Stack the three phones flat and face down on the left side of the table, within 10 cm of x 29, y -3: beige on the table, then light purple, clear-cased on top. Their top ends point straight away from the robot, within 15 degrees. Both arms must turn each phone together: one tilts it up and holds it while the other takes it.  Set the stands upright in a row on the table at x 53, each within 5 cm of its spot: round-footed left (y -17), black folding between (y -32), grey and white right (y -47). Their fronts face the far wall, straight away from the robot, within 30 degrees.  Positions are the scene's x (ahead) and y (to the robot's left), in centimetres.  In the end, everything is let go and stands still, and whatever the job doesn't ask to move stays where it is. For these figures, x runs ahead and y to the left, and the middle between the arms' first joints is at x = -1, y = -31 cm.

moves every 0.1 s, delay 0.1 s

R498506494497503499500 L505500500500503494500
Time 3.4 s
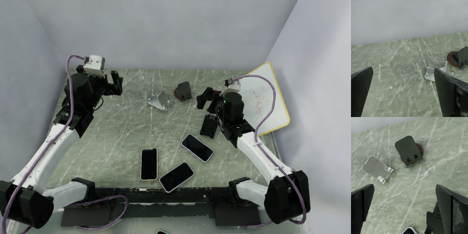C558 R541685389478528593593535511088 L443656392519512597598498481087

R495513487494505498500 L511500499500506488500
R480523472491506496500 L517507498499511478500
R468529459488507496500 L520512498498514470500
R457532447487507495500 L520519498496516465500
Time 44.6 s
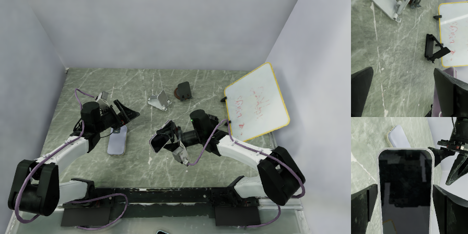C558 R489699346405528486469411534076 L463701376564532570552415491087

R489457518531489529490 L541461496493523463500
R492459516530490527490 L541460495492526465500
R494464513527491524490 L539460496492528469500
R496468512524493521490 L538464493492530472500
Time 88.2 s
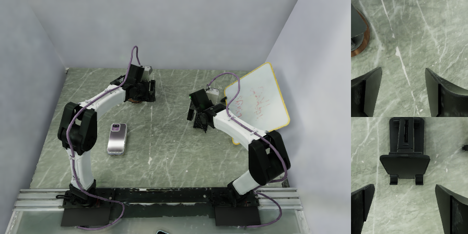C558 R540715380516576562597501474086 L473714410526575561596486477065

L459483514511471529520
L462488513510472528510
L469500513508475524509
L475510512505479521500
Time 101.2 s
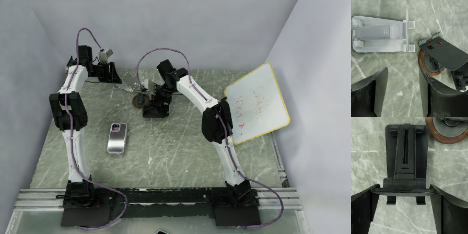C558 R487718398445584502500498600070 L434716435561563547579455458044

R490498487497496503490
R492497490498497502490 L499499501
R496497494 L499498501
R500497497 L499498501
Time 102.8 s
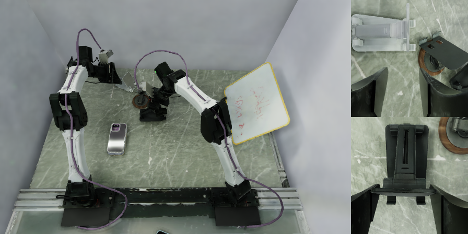C558 R484719394443582496496502600070 L434716435561564547579455458044

R500497502
R499500504502500501490 L502499503501499500500
R498504505503500501490 L505500505
R498513506503500500490 L510505509501498500500
R497522506504500499490 L516510513
R498527504503500498490 L522516515
R499528503 L525522516
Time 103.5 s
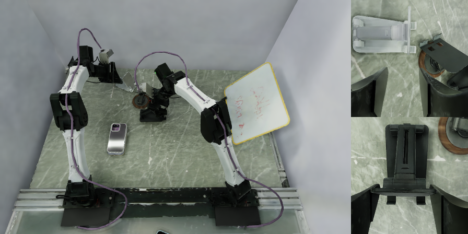C558 R484723395444583497496501600070 L436716437560564549580456460044

R500522502501500499490 L520524514
R500518500500499499490 L514523512499500499500
R499511501 L507516510
R499505501 L503509509
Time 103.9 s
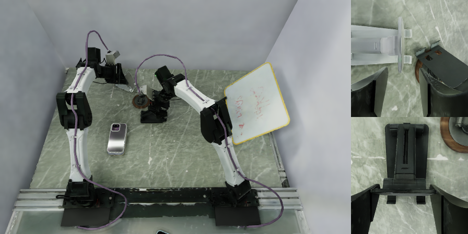C558 R484725395444583498496501600070 L441721439560564548580455460044

R499505501500499499518 L503507505
R499505501500500499518 L503508504
R499507501500500499516 L503509503
R499508501 L503509503
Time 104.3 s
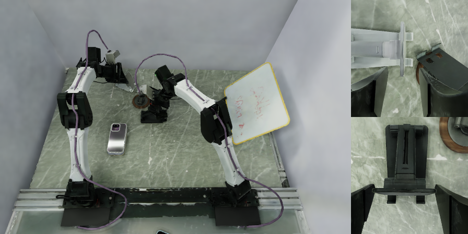C558 R484724395444583498496500600086 L441721440560564548580455460044

R499508501 L503508503
R499508501 L503507503
R499508501 L503504502
R499508501 L502500501
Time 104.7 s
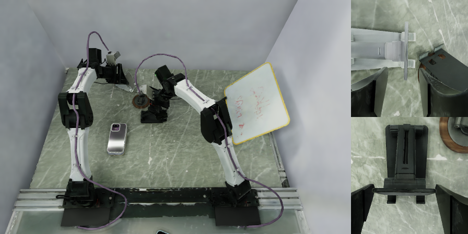C558 R484724395444583498496500600086 L441723440560564548580454460044

R499508501 L501497501
R503505499 L500497501501500500460
R506502497498499498500 L500497500501500500460
R512493495497499498500 L499498500501500500469
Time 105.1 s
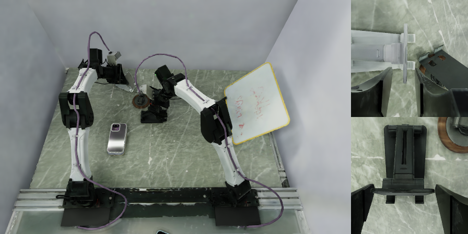C558 R484724396444583498496499600086 L442723441561563548579454459004

R519485494497499498500 L498500499
R522474497497502498500 L498500498
R523463499498505499500 L498500498
R524448504501513502500 L498500498
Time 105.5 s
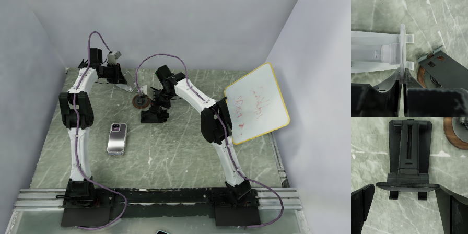C558 R487722394446584496495502600086 L442723441561563548579455459004

R524439504504521503500 L498500498
R531436496505531504500 L499496496498500501497
R537439489505538505500 L499493493496500501497
R546450483504542505500 L498479490495500500497
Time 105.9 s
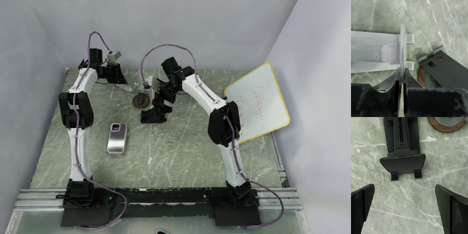C558 R494706393445583511515497599086 L442723441561563548579455459004

R551459483504545505500 L498466487494500500497
R556468483504546505500 L495445481496501500497
R559474481503546505500 L493429477
R559477480504546505500 L491419465501501499497
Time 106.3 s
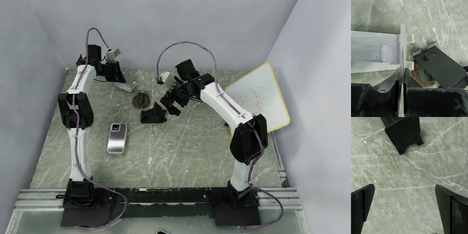C558 R509695384452581534551494586086 L442716438560566545580453462004

R560479479504547505500 L490406454504501499497
R560483478504547504500 L490400445507498499497
R560486478504547504500 L494400441509496500497
R559492479505547504500 L501418438507492500497
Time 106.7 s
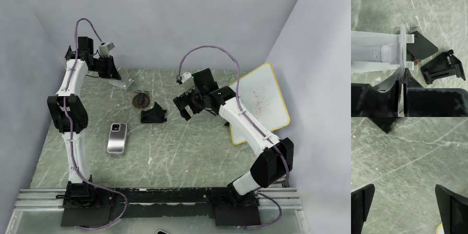C558 R525687375466577554580493560086 L439694424559566547581454463004

R558496479504547504500 L507437439505488499497
R552503481504544504500 L512458437502482498497
R546506484503541503500 L518468438502478498497
R533512487501531502500 L526473438503474498497
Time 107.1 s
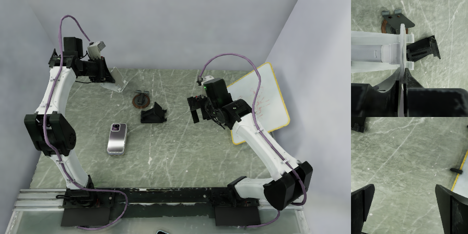C558 R538684369485572568596495527086 L441681401551567554586455475004

R523515490500522500500 L529474439505471499497
R515514494499514500500 L531481442506469498497
R510511495499509499500 L530488445506467498497
R507507497499507499500 L530498453506467497497
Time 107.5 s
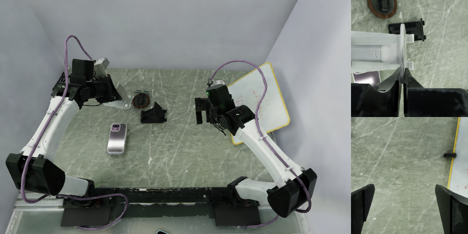C558 R543686367495572570599496512086 L453678376538567564590457493004

R506506497499505499500 L528504459505467497497
R506506497499505499500 L529509467506468495497
R506506497499504499500 L529511472506467495497
R505506497499503499500 L536515476507469493497
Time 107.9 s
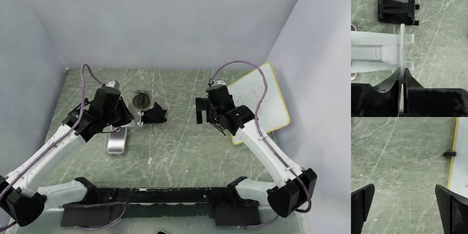C558 R543687367497571570600496509086 L467684358525567570590457509004

R504506497 L543518479507470492497
R502503498 L551530486506475493497
L558540493505480495497
L556547507505486497497
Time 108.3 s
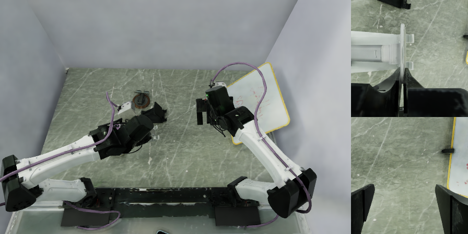C558 R544688366499572569600495507086 L484695347517566573587454521004

L553546518505490497497
L538539525506493497497
L525533525506494498497
L510522519506495499497
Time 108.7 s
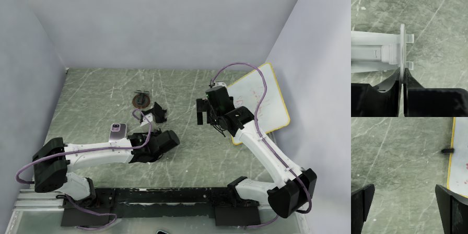C558 R544688366499572569600495507086 L497712349514567573586456525004

L501514514505495501497
L497505512505495502497
L496501512505495502497
L496499512505496502497
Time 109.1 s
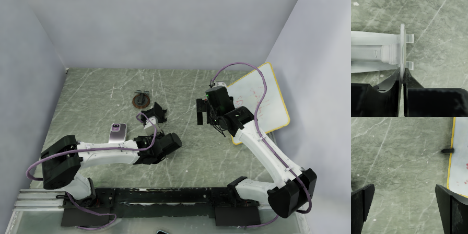C558 R544688366499572569600495507086 L499716349514567573586455525004

L495499511504496502497
L495500510504496503497
L495499510504496503497
L496499509503496503497
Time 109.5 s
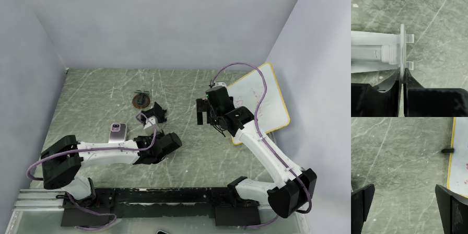C558 R544688366499572569600495507086 L498716351513566574586455525004

L497498507503497502497
L500496505
L502494502
L503495501
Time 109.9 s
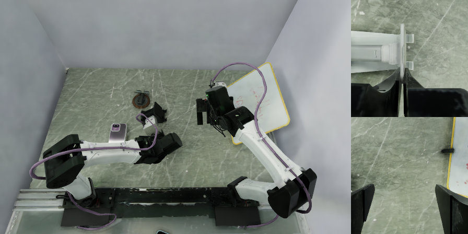C558 R544688366499572569600495507086 L497717352509564576586456526004

L502497500
hold
L500501498
L500501498
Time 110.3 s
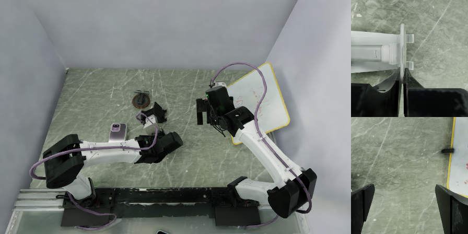C558 R544688366499572569600495507086 L498716353509563577585455526004

L500501498
L500501498
L500501498
hold
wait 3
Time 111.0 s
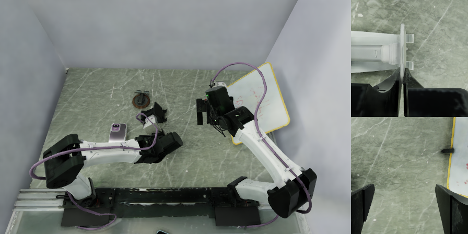C558 R544688366498572569600495507086 L497716353509563577586456526004

hold
L502502501500500498497
L504504502501500497497
L505512502502500497497
L506520501502500497497
L502527500
L498529499501500500497
L497522498501500501497
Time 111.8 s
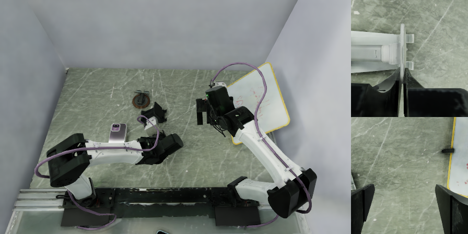C558 R544688366498572569600495507086 L498722353509563577585455527004

L498515499
L498507499
L498504499
L498504498501500500540
